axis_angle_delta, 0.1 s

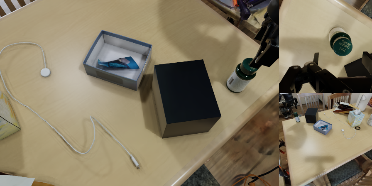R 399 341 142, -1 -3 -100, 89 45 -2, 77. Camera 819 393 567, -31 -33 -89, -73 68 1

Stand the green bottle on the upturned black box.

position: 0.6 0.8 -2.3; rotation: 0.80 -0.16 -0.58 1.8; gripper: 7.8
